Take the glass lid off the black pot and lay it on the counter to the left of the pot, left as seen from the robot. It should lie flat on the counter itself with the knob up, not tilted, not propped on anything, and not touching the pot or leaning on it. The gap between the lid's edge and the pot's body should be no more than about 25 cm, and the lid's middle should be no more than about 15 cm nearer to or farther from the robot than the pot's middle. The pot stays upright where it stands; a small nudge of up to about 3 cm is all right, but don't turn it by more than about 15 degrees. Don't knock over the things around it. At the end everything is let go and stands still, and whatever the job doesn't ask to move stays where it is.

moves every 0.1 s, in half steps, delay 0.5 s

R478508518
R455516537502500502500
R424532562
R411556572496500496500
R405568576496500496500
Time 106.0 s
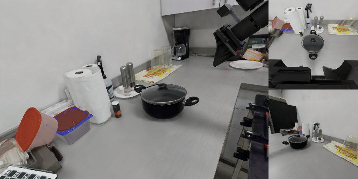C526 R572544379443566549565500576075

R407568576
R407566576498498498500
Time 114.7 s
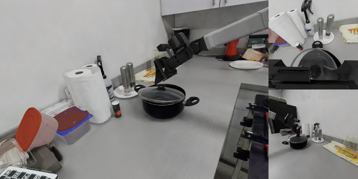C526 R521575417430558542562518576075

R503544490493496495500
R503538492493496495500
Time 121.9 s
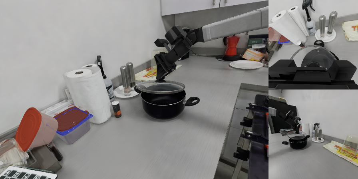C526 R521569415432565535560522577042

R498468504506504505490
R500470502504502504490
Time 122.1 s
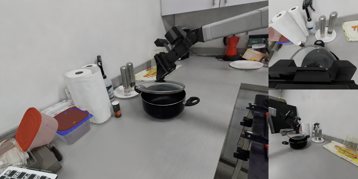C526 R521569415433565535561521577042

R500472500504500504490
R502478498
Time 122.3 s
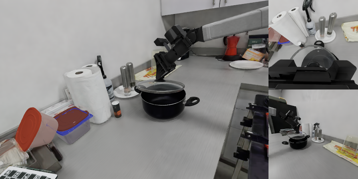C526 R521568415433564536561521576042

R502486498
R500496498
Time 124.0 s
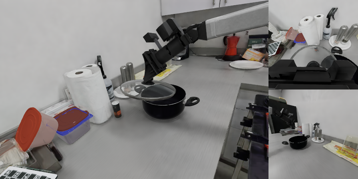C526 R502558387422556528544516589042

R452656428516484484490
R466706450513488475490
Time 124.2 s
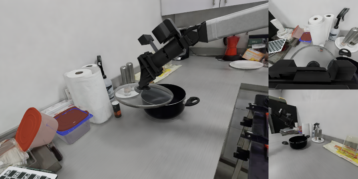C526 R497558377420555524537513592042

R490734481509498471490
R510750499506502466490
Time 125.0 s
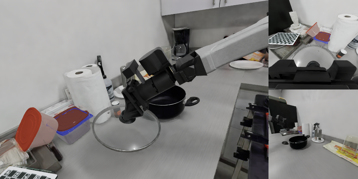C526 R480575349414549514517503598042

R521618508503502478490
R519612508502502480490
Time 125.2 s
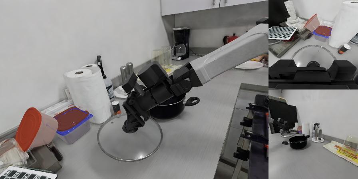C526 R481585350417555514518502598042

R519604508504502480490
R517598508504502482490
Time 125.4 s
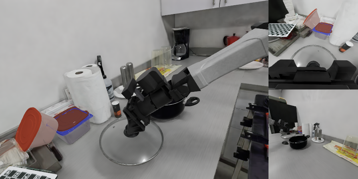C526 R481590350419556514518502598042

R517590508504502484490
R515588508504502484490
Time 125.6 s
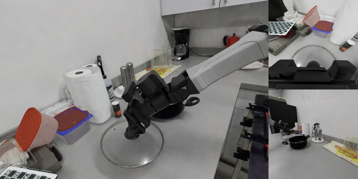C526 R482593350420558514518502598042

R517586508504502484522
R517586508504502484522
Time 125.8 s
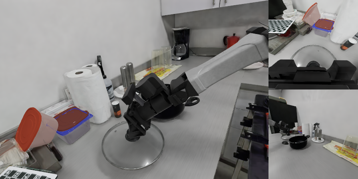C526 R482595350420559514518502598042

R517586508504502484521
R527598507503502478500
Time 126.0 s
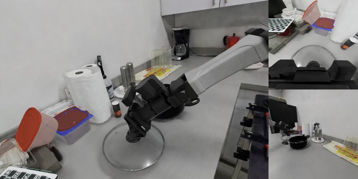C526 R482596350421560514518502598042

R534608504501502476500
R532604502501502476500
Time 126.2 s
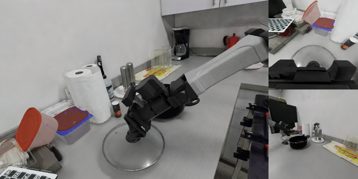C526 R482596350421559514518502598042

R530594499499500478500
R524566499498500484500
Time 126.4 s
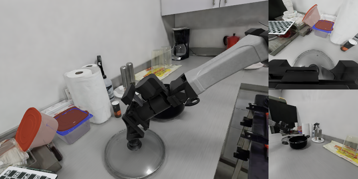C526 R480594350419556514518502598062

R525514497499500494512
R525472495500500498512
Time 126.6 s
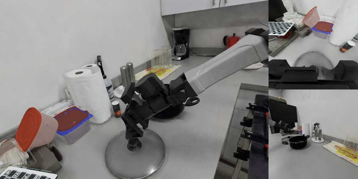C526 R480594351419556515519501598062

R531428493
R535384494501500506500
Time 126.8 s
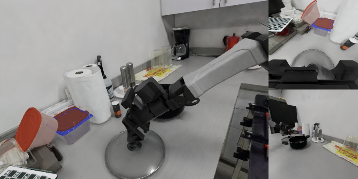C526 R481600351422560516519499598062

R531362493501500512500
R519350494502500518500
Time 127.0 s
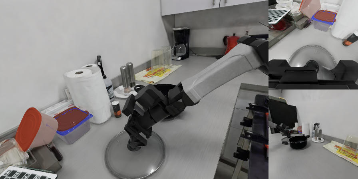C526 R484607351425564515519499598066

R506378497502500516500
R502416498501500512500
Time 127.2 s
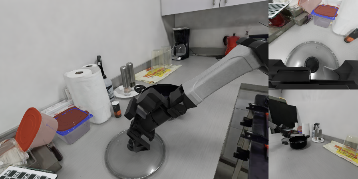C526 R487609350427567515519499598075

R500448498501500508500
R502460498499500506500
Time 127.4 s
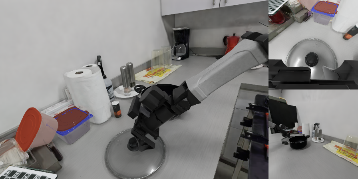C526 R492606349430570515519498598074

R500458498501500508500
R500458498501500508500
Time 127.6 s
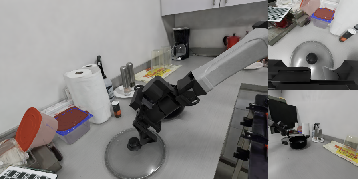C526 R493597349428567515519498598074

R498458498501500508500
R492458499501500508500
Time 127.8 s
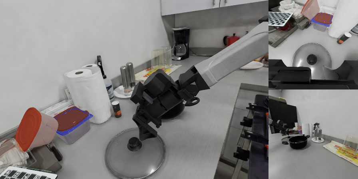C526 R493594349427566515519498598074

R494470499
R496488500
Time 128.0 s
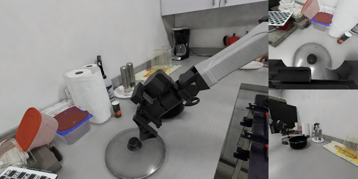C526 R493594349427566515519498598074

hold
hold
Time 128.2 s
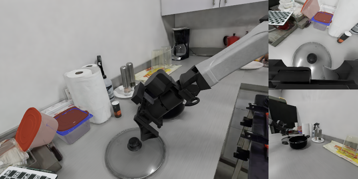C526 R494594349427566515519498598074

hold
hold
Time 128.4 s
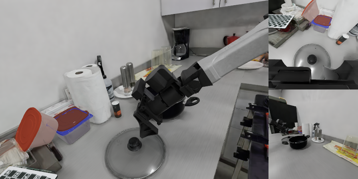C526 R493590349425564516519498598074

hold
hold
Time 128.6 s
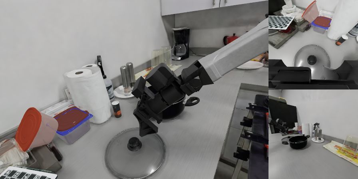C526 R493589349425564516519498598074

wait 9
R500504500
R500506500
R500504500
R500504500
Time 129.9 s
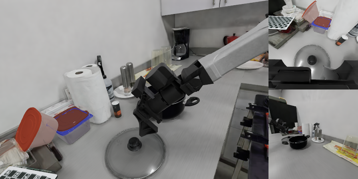C526 R493588349425564516519498598074

R500504500
R500504500
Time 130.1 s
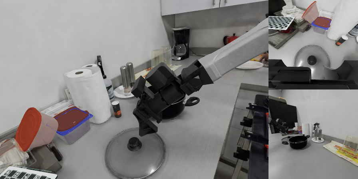C526 R493588349425564516519498598074

R500506498
R500506500
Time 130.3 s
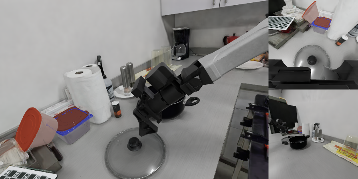C526 R493588349425564516519498598074

R500504500
R500504500
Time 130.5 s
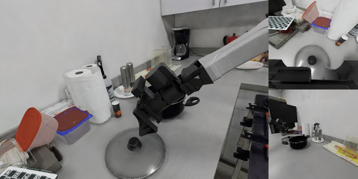C526 R493588349424564516519498598074

R500504500
R502506500
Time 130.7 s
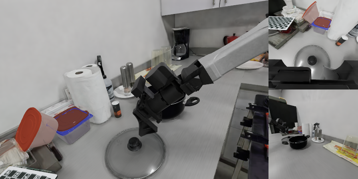C526 R493588349424563516519498598074

done
